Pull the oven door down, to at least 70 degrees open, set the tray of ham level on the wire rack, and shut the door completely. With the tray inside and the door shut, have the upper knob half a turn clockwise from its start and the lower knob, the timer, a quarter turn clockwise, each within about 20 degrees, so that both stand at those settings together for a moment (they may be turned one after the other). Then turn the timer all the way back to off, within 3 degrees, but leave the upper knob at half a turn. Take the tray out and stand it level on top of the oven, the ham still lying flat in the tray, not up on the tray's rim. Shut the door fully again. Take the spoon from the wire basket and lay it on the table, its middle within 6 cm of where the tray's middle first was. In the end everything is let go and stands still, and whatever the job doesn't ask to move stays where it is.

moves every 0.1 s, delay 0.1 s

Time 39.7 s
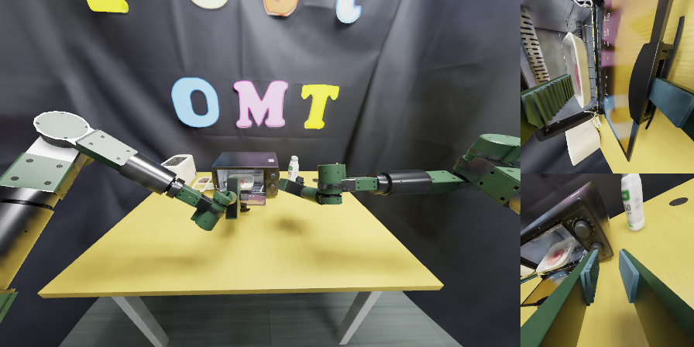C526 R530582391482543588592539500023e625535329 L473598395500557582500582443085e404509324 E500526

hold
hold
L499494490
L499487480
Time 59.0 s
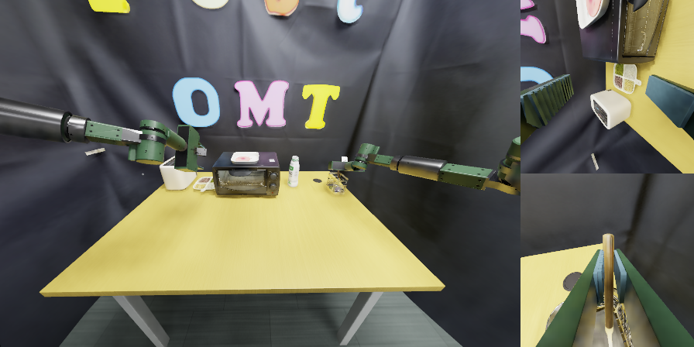C526 R618586456521542588597500477011e641533321 L434552404500557582500582443087e366492299 E500526

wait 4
R500489502
R501477503
R501459503
R500445502
R493440494499500500490
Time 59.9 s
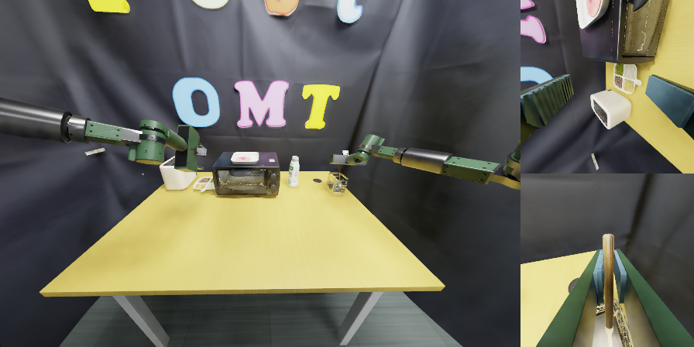C526 R618574457521542588597499477011e641528320 L434552404500557582500582443087e366492299 E500526

R487440486497499501490
R471469471493496501490
R456500458489493501490
R453512456488492501490
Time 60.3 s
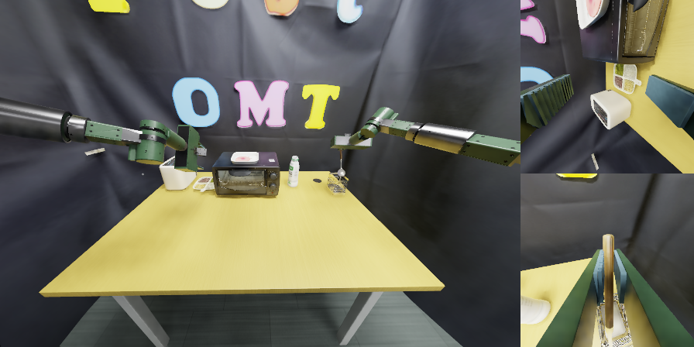C526 R608556448516549585598499482011e640517315 L434552404500557582500582443087e366492299 E500526

R453515456488493500490e496482492
R453516456488493500490e492482494
R453515456488493500490
R454516455488493500490
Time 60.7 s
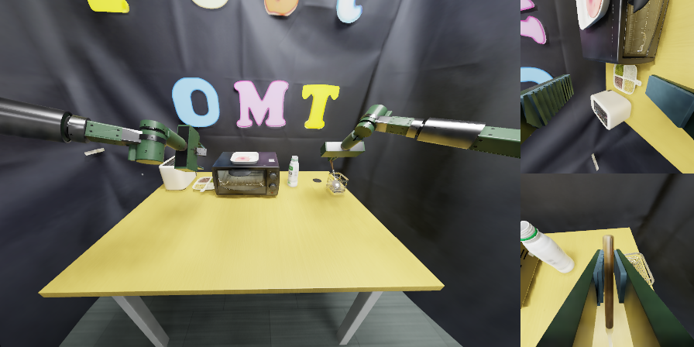C526 R588564429508565575600497493011e639511313 L434552404500557582500582443087e366492299 E500526

R453517455488493501490
R453517456488493501490
R453517456488493500490
R452517455487493500490
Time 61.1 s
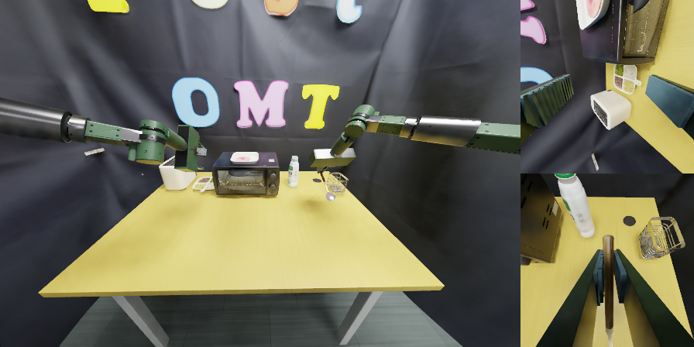C526 R568572409500578562600497504011e634509314 L434552404500557582500582443087e366492299 E500526

R453517455487493500490
R455523455488494500490
R457529457489494500490e477498509
R465540461490496500490e478503510
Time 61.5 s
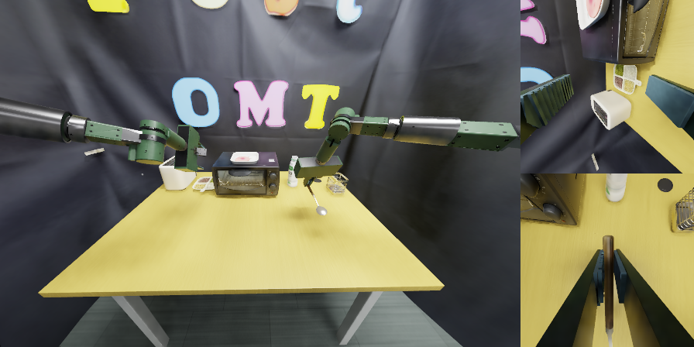C526 R548580389494588547599499514011e626508317 L434552404500557582500582443087e366492299 E500526

R473549465491498499490
R480554470493498499490
R484556474494499499490
R490545483496500499490
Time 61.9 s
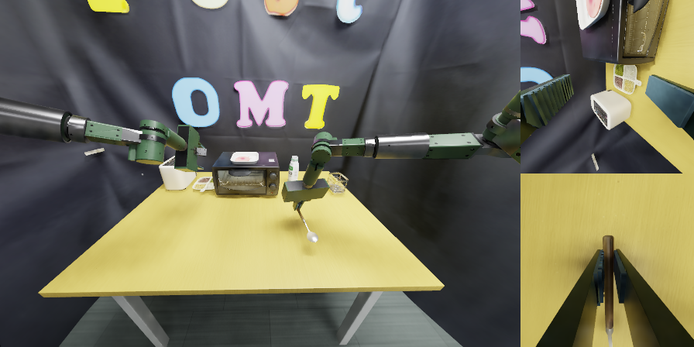C526 R536604373494594534599500517011e617513323 L434552404500557582500582443087e366492299 E500526

R494533490
R498522495
R500515498
R500508500
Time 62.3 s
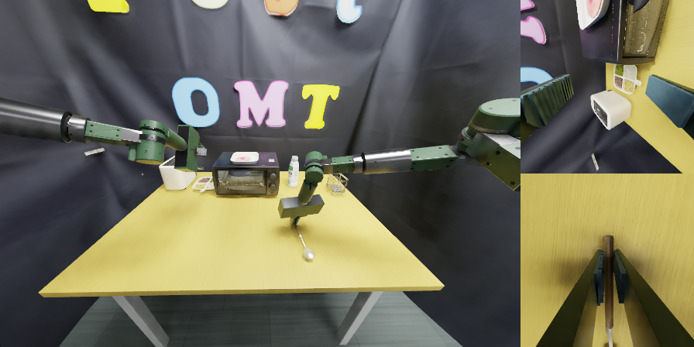C526 R535615371494594533599500517011e614518327 L434552404500557582500582443087e366492299 E500526

R500503500
hold
Re498496499
Re498496499
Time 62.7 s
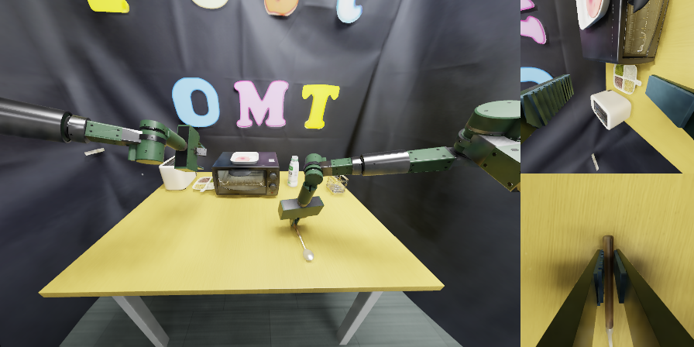C526 R535617371495594532598500518011e614518327 L434552404500557582500582443087e366492299 E500526

hold
R500500500499500500524
R500500500499500500524
R500500500500500500513
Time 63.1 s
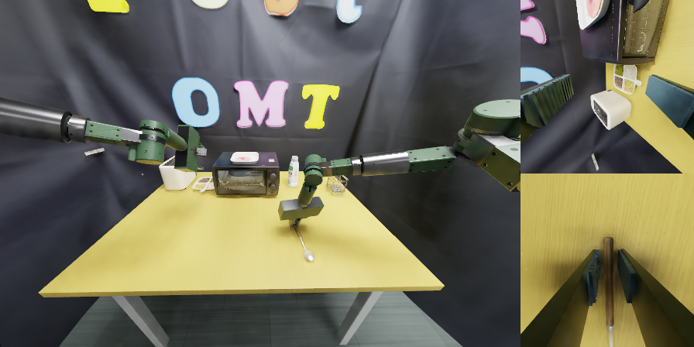C526 R535617371495595532598500517034e614518327 L434552404500557582500582443087e366492299 E500526

hold
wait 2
R500488500
R500476500
R511460499500500500512
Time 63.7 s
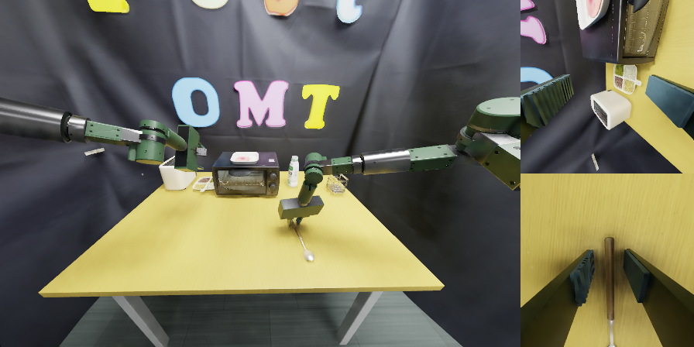C526 R535614371495595532598500518034e615516326 L434552404500557582500582443087e366492299 E500526

R522447498500500500512
R531446497500500500520
R538450496501500500517
R529464497501501501511
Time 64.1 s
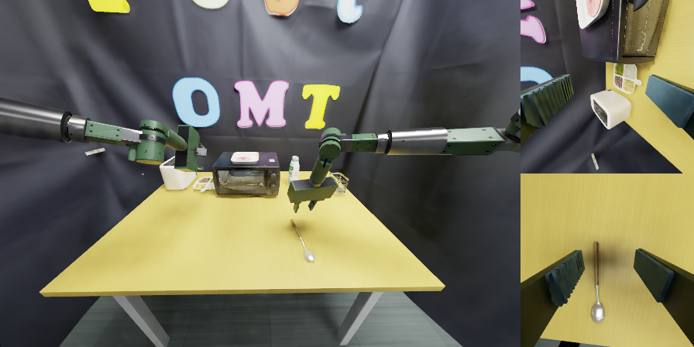C526 R545593369495595532598499519061e623507318 L434552404500557582500582443087e366492299 E500526

R520476498500501501507e516487483
R510489499e506492491
R502497500
hold
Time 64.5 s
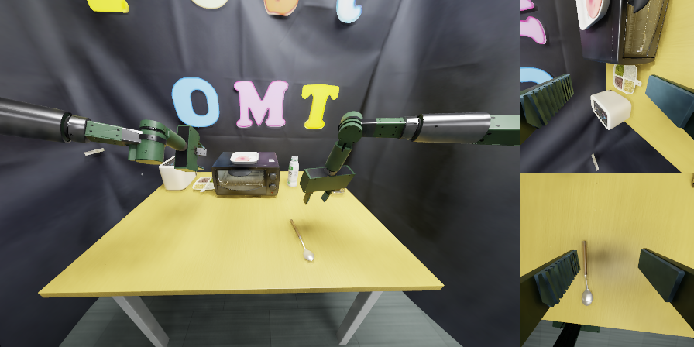C526 R552584368495595532598499518069e631502311 L434552404500557582500582443087e366492299 E500526

hold
hold
hold
hold
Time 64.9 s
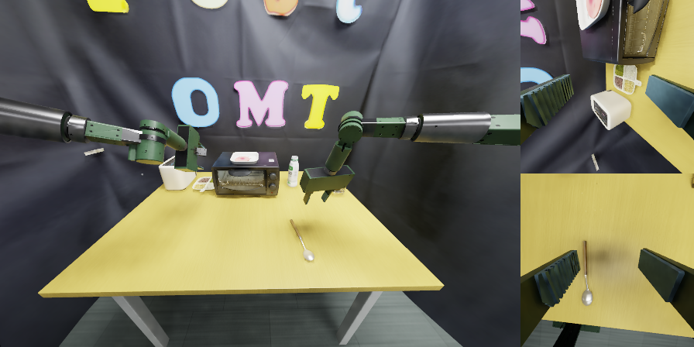C526 R552583368495595532598499518069e631502311 L434552404500557582500582443087e366492299 E500526

hold
hold
hold
hold
